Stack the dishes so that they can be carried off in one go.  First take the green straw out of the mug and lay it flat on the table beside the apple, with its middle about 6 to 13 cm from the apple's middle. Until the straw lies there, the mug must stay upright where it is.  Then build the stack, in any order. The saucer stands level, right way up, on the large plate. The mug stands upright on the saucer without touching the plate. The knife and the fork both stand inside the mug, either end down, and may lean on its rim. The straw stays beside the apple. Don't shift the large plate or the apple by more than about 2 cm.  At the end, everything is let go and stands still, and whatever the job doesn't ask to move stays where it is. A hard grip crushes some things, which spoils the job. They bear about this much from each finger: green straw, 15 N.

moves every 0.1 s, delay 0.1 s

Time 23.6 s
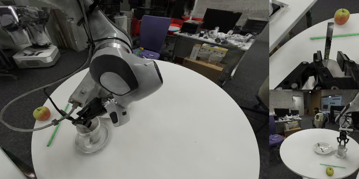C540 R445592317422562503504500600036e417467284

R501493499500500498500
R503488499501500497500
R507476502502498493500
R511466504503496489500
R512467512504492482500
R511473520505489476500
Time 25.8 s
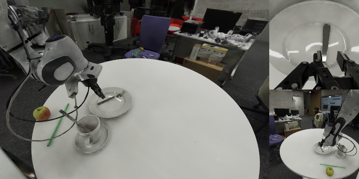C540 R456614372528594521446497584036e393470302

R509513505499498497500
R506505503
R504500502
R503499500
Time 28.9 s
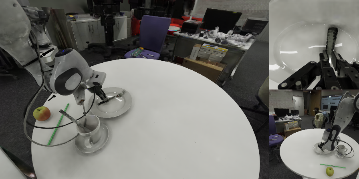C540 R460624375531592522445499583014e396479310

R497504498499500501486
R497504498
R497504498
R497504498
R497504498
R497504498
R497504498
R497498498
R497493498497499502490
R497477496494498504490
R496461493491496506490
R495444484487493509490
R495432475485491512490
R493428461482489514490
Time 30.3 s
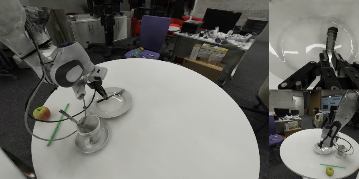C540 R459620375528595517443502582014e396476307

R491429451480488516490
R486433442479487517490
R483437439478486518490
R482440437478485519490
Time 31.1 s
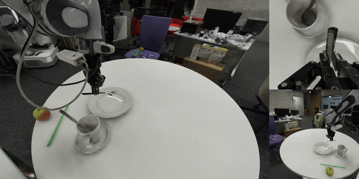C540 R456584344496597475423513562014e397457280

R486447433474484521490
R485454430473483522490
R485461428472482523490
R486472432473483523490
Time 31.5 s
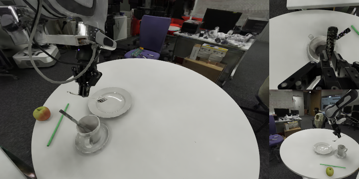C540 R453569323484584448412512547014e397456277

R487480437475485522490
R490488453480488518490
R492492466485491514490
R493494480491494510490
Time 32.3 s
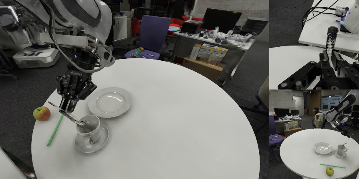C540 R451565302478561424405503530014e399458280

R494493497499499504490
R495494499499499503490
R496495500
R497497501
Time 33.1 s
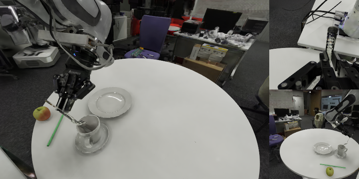C540 R450563301477559422404500528014e399458281

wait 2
R499508502
R499515504
R499533507
R500551511
R501565513
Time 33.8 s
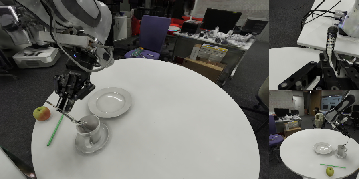C540 R450565302477559423404500528014e399459282

R501572514
R501568513
R501562513
R502547512
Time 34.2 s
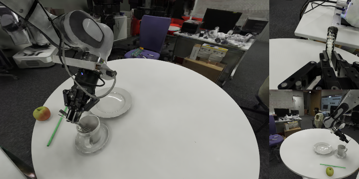C540 R450581305478559422404499527014e402464291

R501537511
R500526509
R498519507502502500490
R497515506502502500516
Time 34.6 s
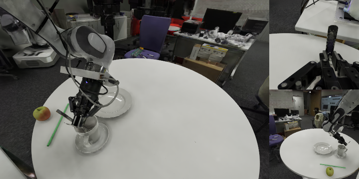C540 R451589306478558421404500527014e403469297

R497514506502502500516
R497513505502502500516
R499513504502502500508
R500511502
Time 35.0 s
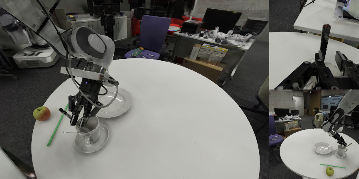C540 R450590307478559422404499527030e404469297

R501508501
R501504501
hold
hold
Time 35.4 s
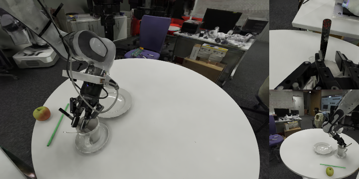C540 R450593307477559423404499529030e405470298

hold
hold
R501497504500500499500
R502494508500500498500
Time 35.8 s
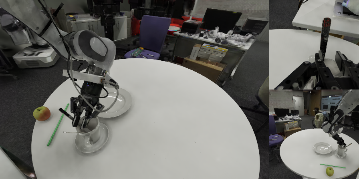C540 R450593308477560423404500529030e405470298

R505489519501500494500
R506484529501501490500
R501482536503501483491
R495481538503501477491
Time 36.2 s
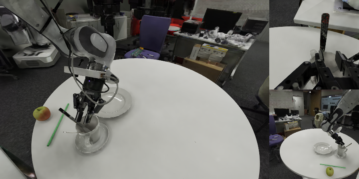C540 R452591314480563425405505530029e404470298

R485487534505501469494
R479493530506500464500
R476505524507500460500
R473515519507500460500
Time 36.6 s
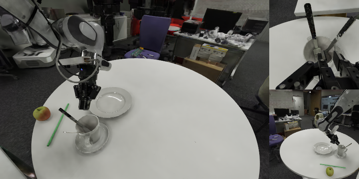C540 R448590327497570429412531535021e398468298

R473524517507500459500
R475528516508500459500
R478531516507500460500
R481533516507500462500
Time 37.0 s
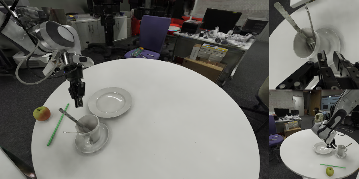C540 R439597335524571434432561541021e389467299

R490537511505500467500
R497540506504499472500
R507539498502498480500
R514536494501498487500
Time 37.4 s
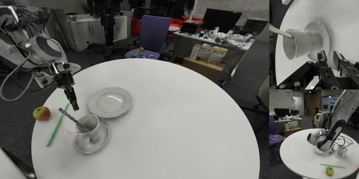C540 R433608339544565437455576547021e381473306

R517526493500498492500
R517517495499497495500
R515506498499497497500
R512500500499496498500
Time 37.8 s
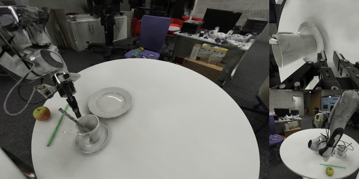C540 R434617337548562437462579548021e379479312

R510497501499496498500
R509496501499496499500
R509496500499496499500
R509496500499496499500
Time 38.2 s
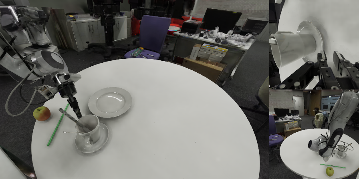C540 R435618337548561438462579548021e379479312

R507497500499497499500
R504498499
R501499498
hold
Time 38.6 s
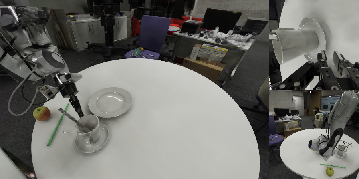C540 R437617337550560438462580547021e379479312

R499500498
hold
hold
hold
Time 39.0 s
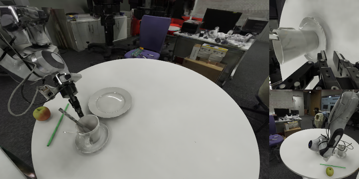C540 R437617337551560438462580546021e379479312

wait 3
R502503497
R504506495
R509512489
R513517485
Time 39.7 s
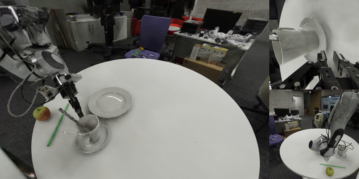C540 R438617336551560439461580546021e379479312

R515519484
R515519484
R513515486
R512512488
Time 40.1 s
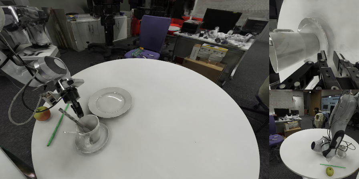C540 R441622331551560439461580546021e380481314

R511509489
R510508490
R507509493
R504510497
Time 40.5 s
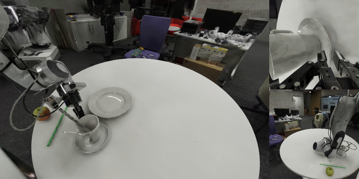C540 R444624328551560438460580545021e381482314

R502509500
R501509502
R501507502501502498478
R501507502501502498478
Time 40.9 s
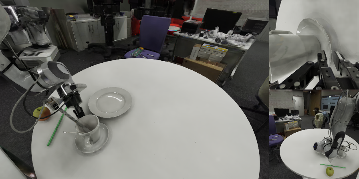C540 R444625327551560439460580545020e381482315

R501507502501502498481
R501506502501502499491
R501505502501502498494
R501505502501502499494
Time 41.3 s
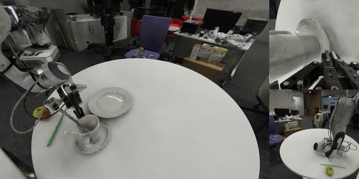C540 R444626327551560439460580545006e381483315

R501505502501501499494
R500505502
R500505502
R500505502
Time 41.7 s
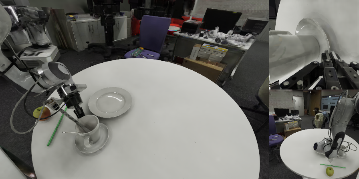C540 R445626328551560439461580546006e381482315

R500505502
R500505502
R500505502
R500501502
R500498502
R500487502
R500477502
R500462502500499500494
R500446501
R501436502499497500494
R501429501498496500494
R502433510497493501494
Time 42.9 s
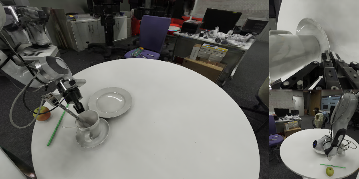C540 R445618331552562441461579548006e382478311

R503440518497490501494
R505451533496485500494
R507459545496482499494
R509465556495480498494
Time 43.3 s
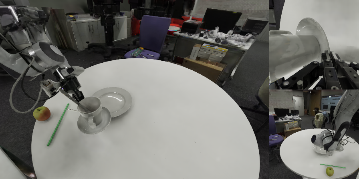C540 R447607339557563447456577545006e382472305

R511469562495479498494
R512472566495478498494
R514475568495478498494
R513483564496480498494
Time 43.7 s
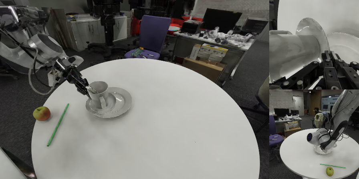C540 R449601357566563460448578535006e380472306

R513489559496482498494
R510501544496486498494
R508512531496490498494
R506520518497493499494
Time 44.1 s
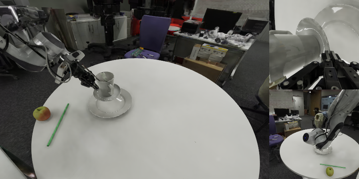C540 R451601371572562470443578527006e380476309

R506524511498496500494
R506521508499497502494
R506516507501498504494
R505511507502499505494
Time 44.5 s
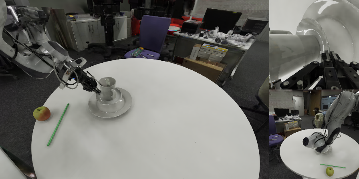C540 R451611374572563472441578523006e380482315

R504507506502500506494
R503504505501500504494
R502504504
R501504504
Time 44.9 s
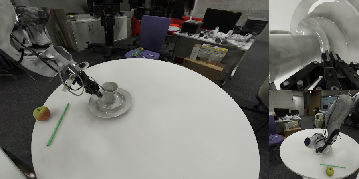C540 R452618375569568475436573524006e382485316

R500504505
R500504505
R500506504
R500504504
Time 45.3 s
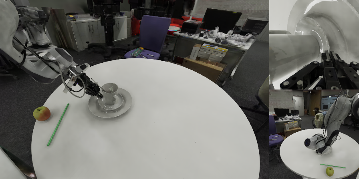C540 R453620375569568475436573524006e383486317

R500503503
R499502503
R499501502
R499501502
R499501502
R499501502
R499501502
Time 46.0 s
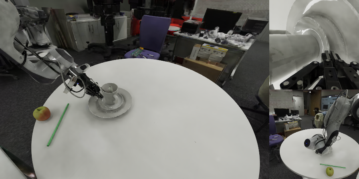C540 R453621375569568475436573524006e383487318

R499501502
R499501501
hold
hold
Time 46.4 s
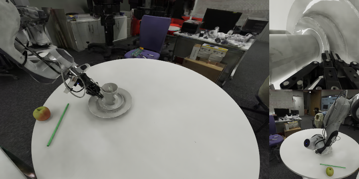C540 R453621376569568474437574524006e383488318

hold
hold
hold
hold
